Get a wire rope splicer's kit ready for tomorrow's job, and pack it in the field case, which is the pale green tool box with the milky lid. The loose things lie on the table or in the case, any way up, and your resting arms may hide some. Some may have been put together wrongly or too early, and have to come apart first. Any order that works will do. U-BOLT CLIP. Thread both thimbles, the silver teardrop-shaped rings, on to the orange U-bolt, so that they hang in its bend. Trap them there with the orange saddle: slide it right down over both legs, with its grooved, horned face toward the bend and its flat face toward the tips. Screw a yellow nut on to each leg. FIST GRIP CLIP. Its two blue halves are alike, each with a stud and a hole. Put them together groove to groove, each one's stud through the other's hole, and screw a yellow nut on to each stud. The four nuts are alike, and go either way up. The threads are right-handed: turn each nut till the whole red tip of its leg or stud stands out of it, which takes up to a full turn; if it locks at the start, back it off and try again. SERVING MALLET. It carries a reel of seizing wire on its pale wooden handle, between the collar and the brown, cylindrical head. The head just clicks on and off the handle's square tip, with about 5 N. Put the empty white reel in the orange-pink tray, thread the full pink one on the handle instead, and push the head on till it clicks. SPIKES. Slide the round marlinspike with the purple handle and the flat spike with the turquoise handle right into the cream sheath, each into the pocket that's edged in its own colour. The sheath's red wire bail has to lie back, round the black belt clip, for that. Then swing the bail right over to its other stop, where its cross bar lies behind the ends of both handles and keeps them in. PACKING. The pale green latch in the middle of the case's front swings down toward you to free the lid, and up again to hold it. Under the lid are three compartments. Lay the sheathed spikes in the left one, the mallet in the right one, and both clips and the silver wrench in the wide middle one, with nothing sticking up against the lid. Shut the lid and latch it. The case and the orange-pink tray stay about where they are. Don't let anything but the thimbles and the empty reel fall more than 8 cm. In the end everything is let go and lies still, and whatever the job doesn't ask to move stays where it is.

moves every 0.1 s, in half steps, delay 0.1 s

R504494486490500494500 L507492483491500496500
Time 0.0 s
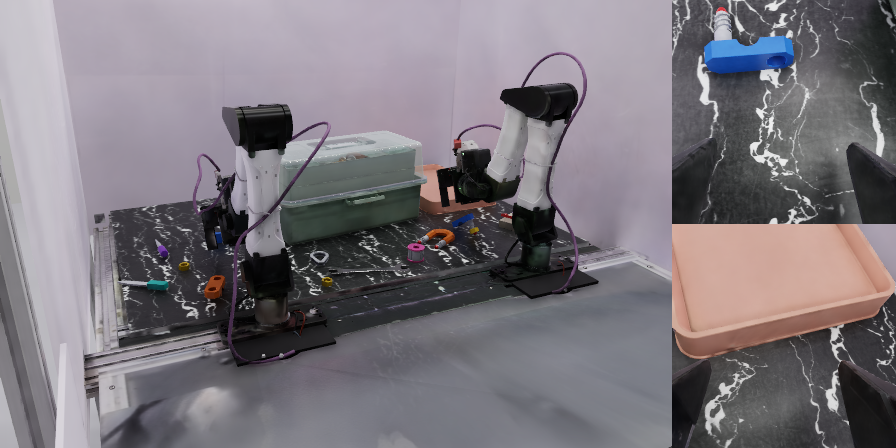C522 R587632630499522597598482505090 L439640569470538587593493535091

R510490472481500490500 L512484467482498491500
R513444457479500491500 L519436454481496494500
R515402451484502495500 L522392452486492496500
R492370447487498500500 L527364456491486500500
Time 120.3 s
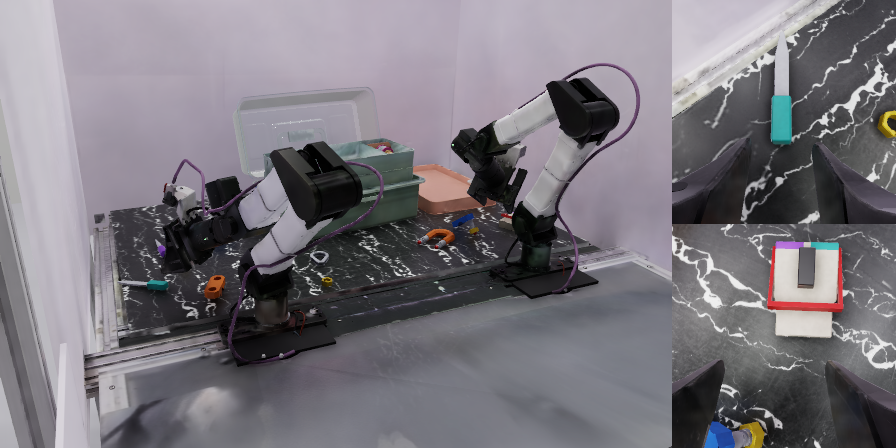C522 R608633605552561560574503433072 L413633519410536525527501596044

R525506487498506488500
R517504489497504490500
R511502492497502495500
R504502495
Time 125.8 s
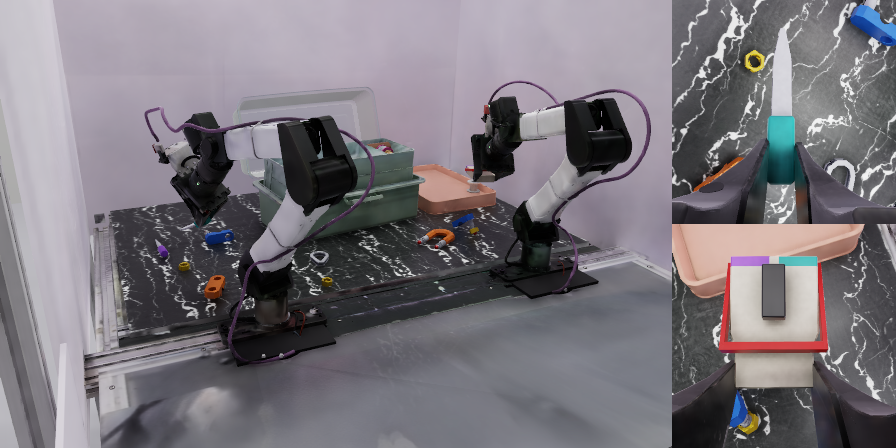C522 R594612615483552584598499521049 L432611537461572557558471576018

R350382460577380482490 L680410506497552409490
R348378449589388484490 L679404505497552409490
R354382439597394487490 L679398505497552409490
R358388428606404491490 L679394505499552408490
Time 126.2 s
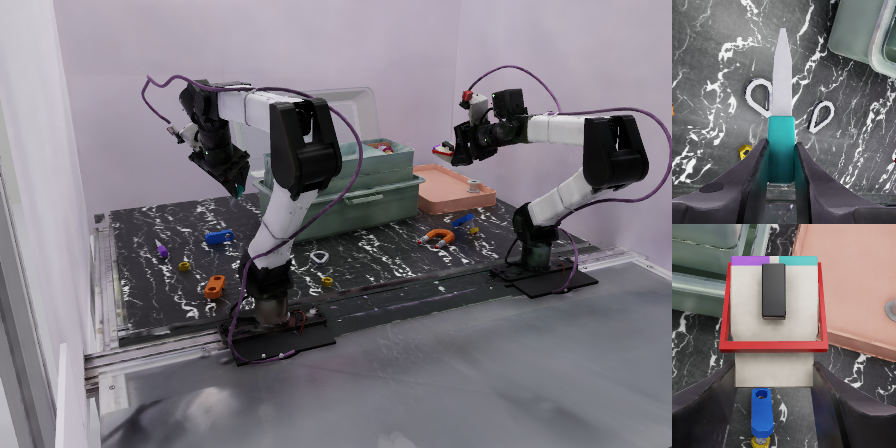C522 R573598608440528575572477566049 L451596542501577563562450561018

R363384421615410495490 L676386504500552407490
R364394414621418501490 L669382507501554404490
R368398409625422509490 L665378512500556402490
R382416413617434515490 L651386520498556406490
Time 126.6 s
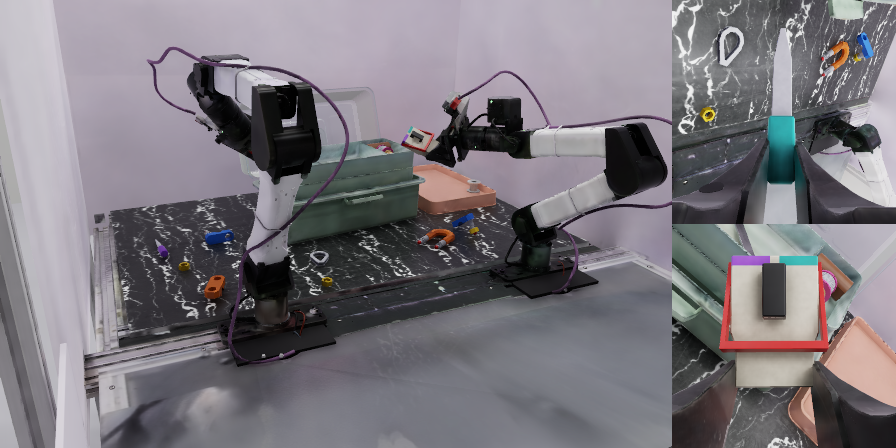C522 R553589595412502548538442572049 L471582547544568559554428543018

R395432418610442519490 L636394525497552409490
R415450430594452520490 L614410528495544419490
R431452435586458522490 L597420530495540426490
R449450446575466526490 L580436528493530440490
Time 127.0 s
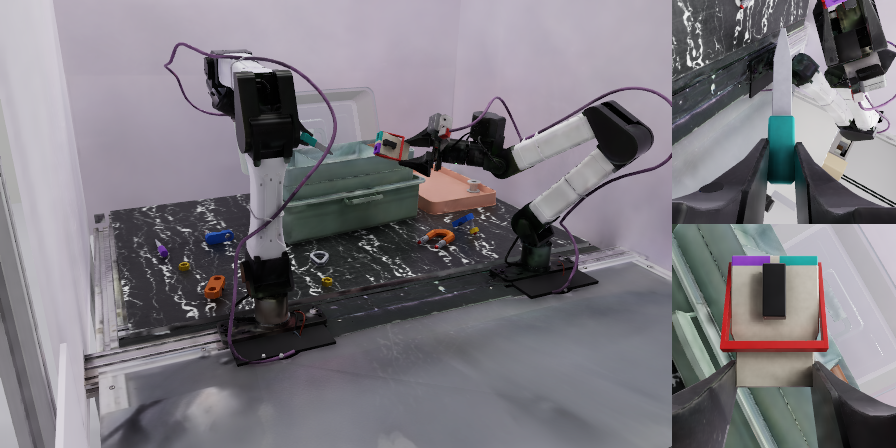C522 R536592586402492519518419556049 L487574554576548544537413532018

R459450452566472526490 L567446528493524449490
R472458460553478524490 L552460517494514463490
R483462468543484520490 L542468511494508472490
R495462473533488519490 L529474503492506477490
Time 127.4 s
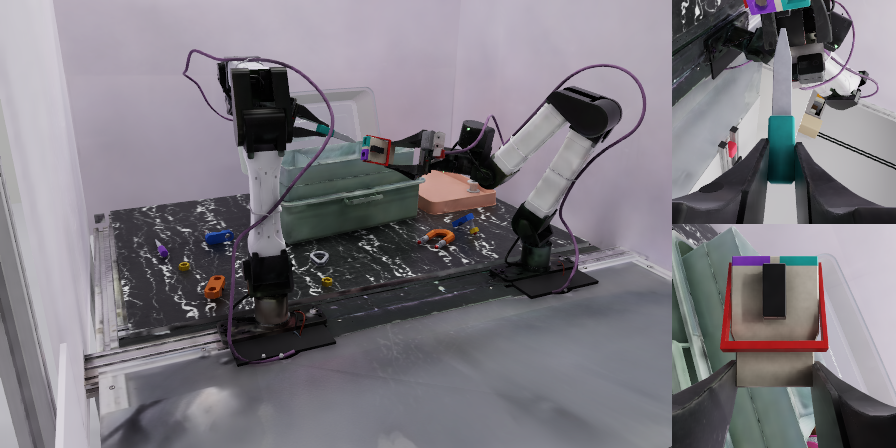C522 R530591583401484505516410539049 L494571559585538538528408529018

R501466477524492515490 L522480495490504481490
R504470478518494513490 L518478488491506482490
R503476480513496511490 L517478484491506482490
R504478482512496510490 L517480482491506482490
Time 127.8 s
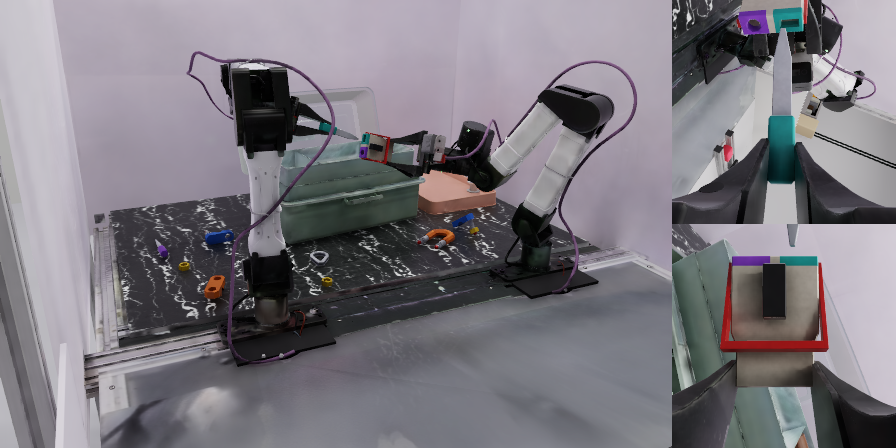C522 R529589582402481502519408534049 L495571561585537538527408529018

R505482484509496509490 L517480482489506483490
R505486488507496505490 L516482483490506485490
R504490491505498504490 L513486486492504489490
R502492495 L508490489494502492490
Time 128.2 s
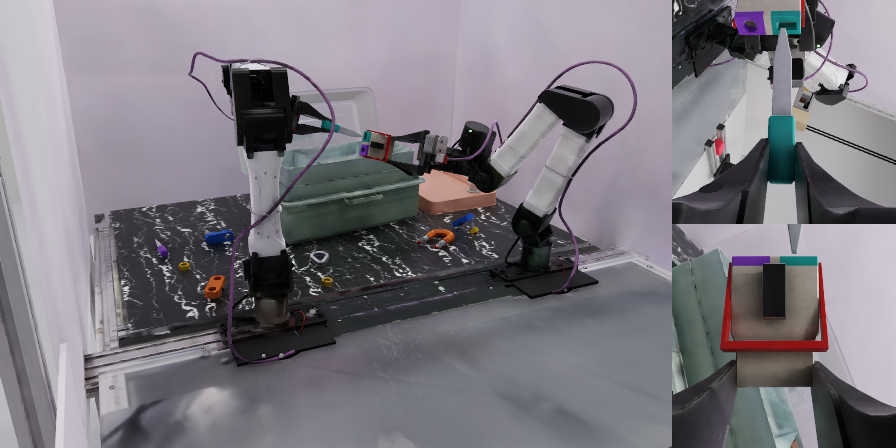C522 R529587580402479500520407531049 L497569559588533535522408531018

R503494496 L503494494
hold
hold
hold
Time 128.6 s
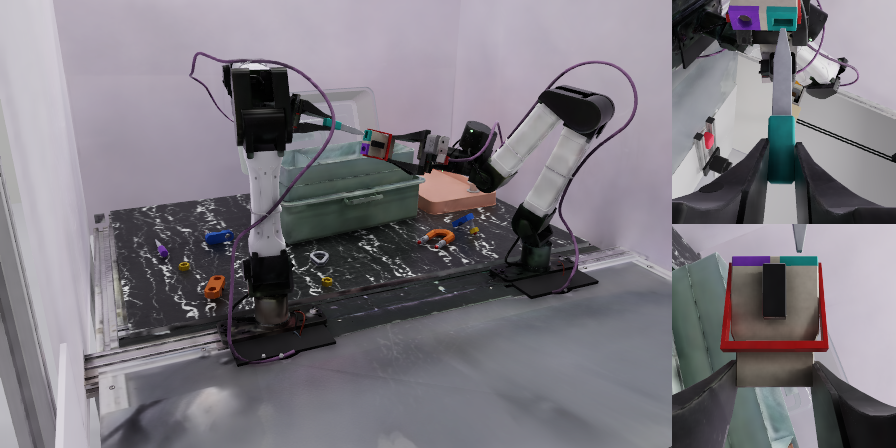C522 R530586580403477499522407530049 L497568559589531534520408533018

R499504503
R499504503
R499506503
R498504501
R499504503
R499504503
R499504503
R499504503
